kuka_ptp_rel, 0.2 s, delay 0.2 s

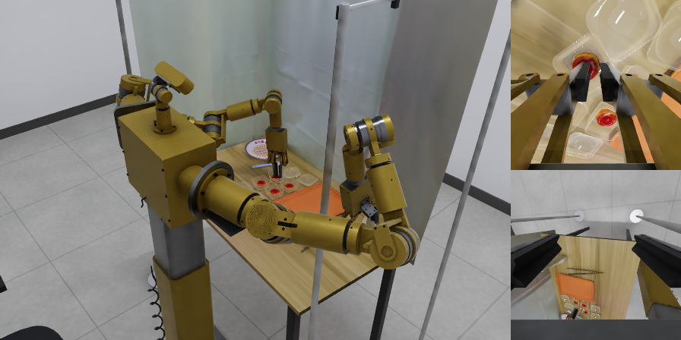R joints 48 15 13 -114 116 129 152, 280 -526 336, 28 2 -96, -96 0 -28, 91. L joints 16 103 -65 -37 -21 106 -72, 542 181 36, 4 -6 -100, 49 -87 8, 14. Camera -593 -1208 1284, 48 67 -56, 81 -59 0

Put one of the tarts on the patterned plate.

L: PTP_REL {A1 -0.67, A2 0.15, A3 -0.08, A4 0.38, A5 -0.15, A6 0.31, A7 -0.02}
L: GRIP(15.6)
